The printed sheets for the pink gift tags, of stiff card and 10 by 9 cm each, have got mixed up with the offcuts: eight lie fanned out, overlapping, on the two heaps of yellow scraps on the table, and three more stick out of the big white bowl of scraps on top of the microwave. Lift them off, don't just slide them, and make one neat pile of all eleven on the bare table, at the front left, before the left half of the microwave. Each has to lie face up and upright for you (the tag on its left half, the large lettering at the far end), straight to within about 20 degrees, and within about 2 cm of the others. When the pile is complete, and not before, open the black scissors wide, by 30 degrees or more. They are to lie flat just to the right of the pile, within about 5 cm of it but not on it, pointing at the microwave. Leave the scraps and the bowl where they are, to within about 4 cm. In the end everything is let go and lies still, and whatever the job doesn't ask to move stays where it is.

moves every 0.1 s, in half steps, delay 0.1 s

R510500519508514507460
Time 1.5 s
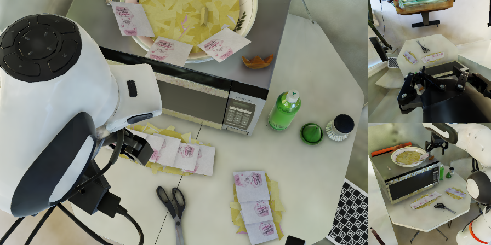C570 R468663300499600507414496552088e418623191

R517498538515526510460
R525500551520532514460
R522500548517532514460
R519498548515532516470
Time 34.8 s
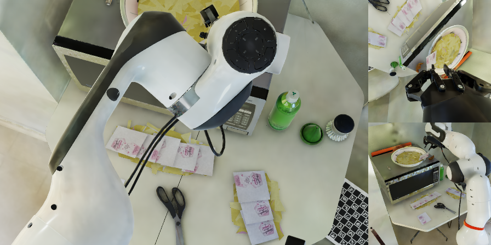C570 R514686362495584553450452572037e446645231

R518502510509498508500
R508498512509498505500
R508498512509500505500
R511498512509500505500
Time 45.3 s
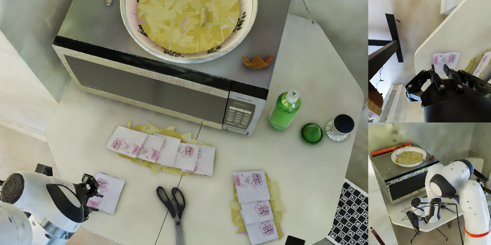C570 R433800297530595508530483594037e415640234

R493454481
R494424479
R506442490
R502482494
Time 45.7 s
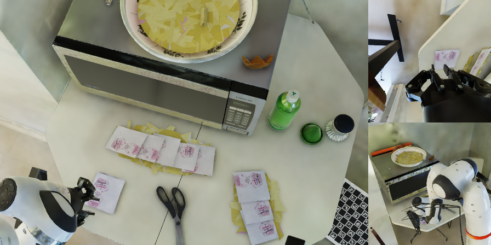C570 R432791294530595509530482594037e412636228

R499514502
R501506508
R503496508
R503498503
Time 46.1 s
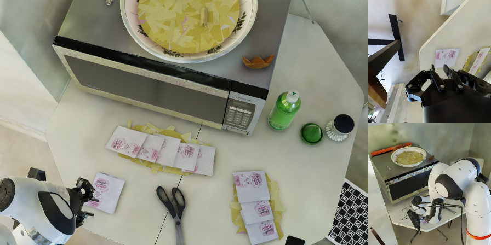C570 R432791294530595508530482594037e413634226

hold
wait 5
R516480503494486498500
R532460506490470494500
R552454510488464492500
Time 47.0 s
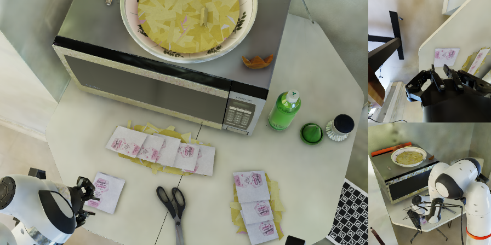C570 R434789294531595508523485596037e414634225

R557466507487462494500
R562482508487462494500
R562482514488464492500
R562482514488464492500
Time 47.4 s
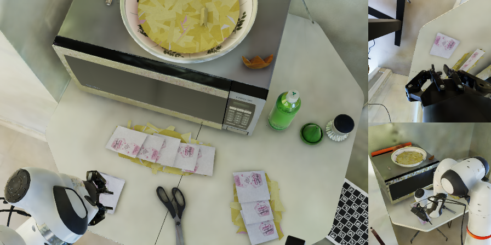C570 R446783297533594507495494600037e418632221

R562484511485464493500
R566486512485464493500
R565490513487464494500
R562494514487464494500
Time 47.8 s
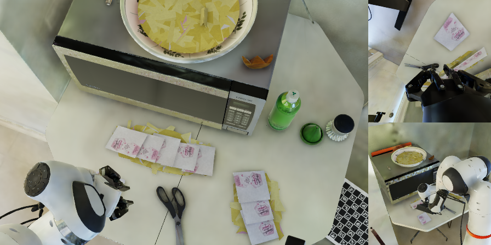C570 R459779299536593507469505595037e421632221

R565494513487464494500
R565494513485464493500
R564494515485464493500
R564494515485464493500
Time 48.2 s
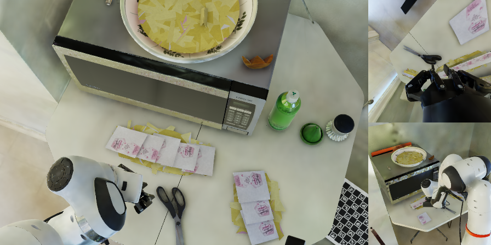C570 R472778302539592507445517582037e425634224

R565494516485464493500
R566496515485464493500
R564498515484464494500
R562498514484464494500
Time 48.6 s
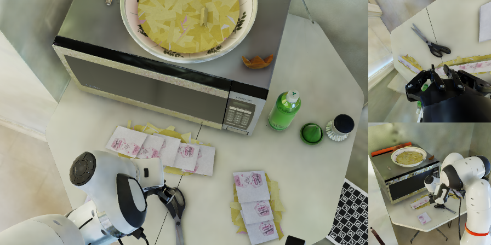C570 R486777304542590507427529562037e429636226

R564498515484464494500
R564498515484464494500
R565500516482466493500
R565500516482466493500
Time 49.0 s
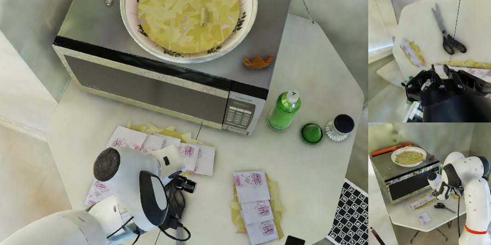C570 R499777307544589507415539536037e434639229

R562502516482466493500
R536502510491480495500
R532502509493482496500
R530502508490478497500
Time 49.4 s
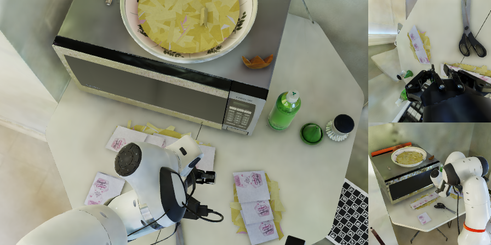C570 R510777309547588507412546514037e439642232

R543500508490480497500
R527502505494490498500
R513504506494490498500
R513504506494488498500
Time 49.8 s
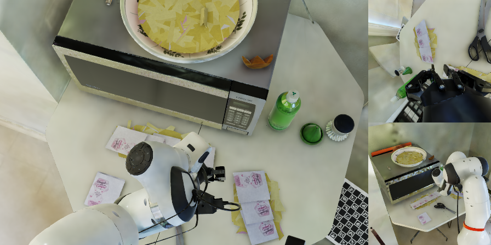C570 R516778310548588507412548501037e442645233

R522504505494490498500
R519504503496492499500
R515504505497492497500
R513502503497492497500
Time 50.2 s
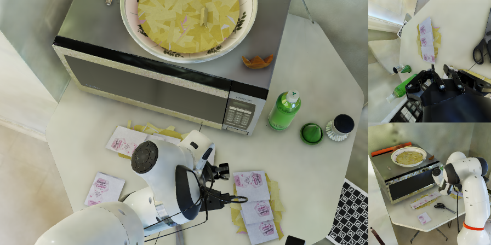C570 R519778311548587507413549493037e443646234

R515504505497492497500
R513502503496492499500
R506500502
hold
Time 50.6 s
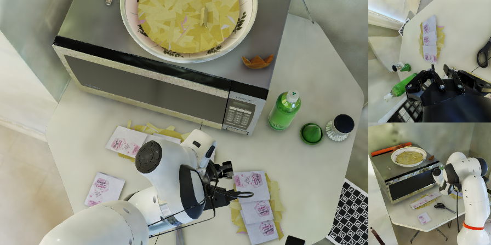C570 R522779312549587507414550487037e444647235

hold
hold
R513516500498500499500
R524532502496500499500
R533546507494500498500
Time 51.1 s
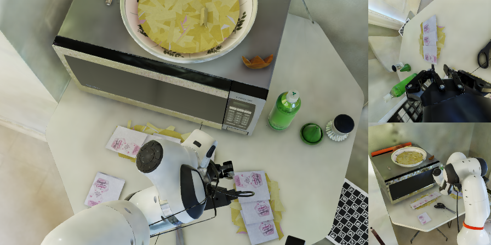C570 R523781311549587506414550486037e445649236

R533546510494500498500
R532548509
R536556504
R536554504
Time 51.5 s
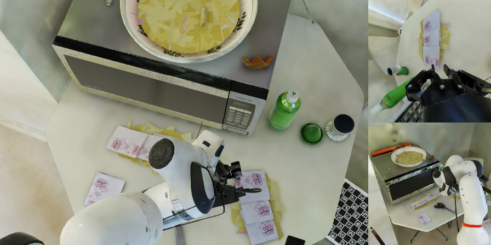C570 R529791312550586503415550485037e449657241

R533546505
R523524507
R519516506
R510506503500498500464
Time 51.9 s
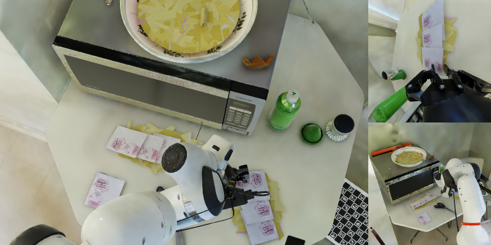C570 R535799313550586503415550485037e454665244

R502502501500498500464
R496494502502500501465
R499488502500500500476
R507470501500500500481
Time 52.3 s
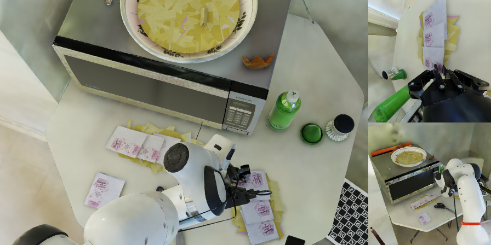C570 R536798314550586503415550485018e454665244

R514458502499500502484
R529450503500500503486
R537452506499500502490
R530450505499500502494
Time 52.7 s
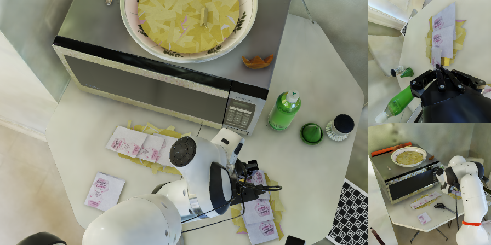C570 R541788315551586503415550485005e455660240

R517440504
R487418500
R462414492
R461452490
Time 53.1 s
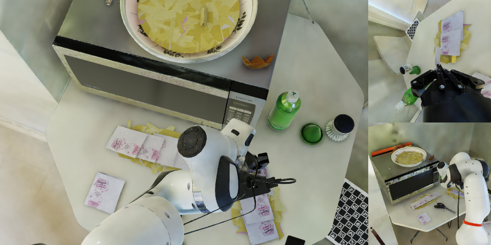C570 R543775316550586503415550485002e455655236

R487486494
R504512498
R504508501
R502496501
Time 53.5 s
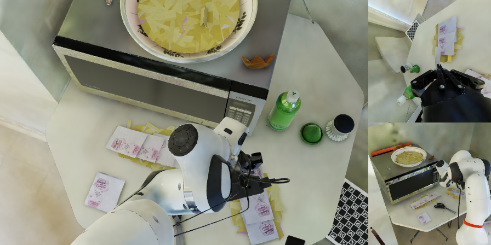C570 R539771314550587503414549485002e452651233

R502496501
hold
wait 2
R473500498499486510498
R444498497497472521498
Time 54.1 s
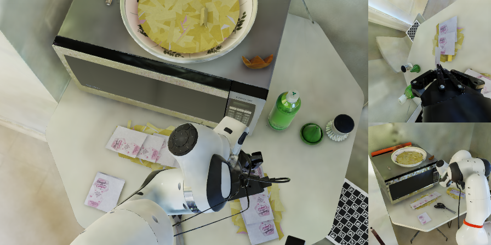C570 R539771315549587503415549483002e452650232

R427494493499468528498
R433490492502468525498
R426498497505466525498
R425500496505466525498
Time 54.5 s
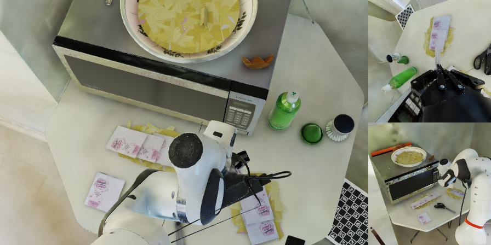C570 R525770314532594512414535463002e454645224

R426494494505466522498
R426492497506466521498
R423494497508468518498
R426494494510468516498
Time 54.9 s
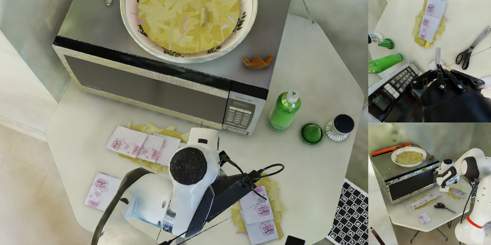C570 R510770314514597521421524443002e456641216

R426494494510470513498
R426492494510472513498
R427492496511474509498
R426494494509474508498
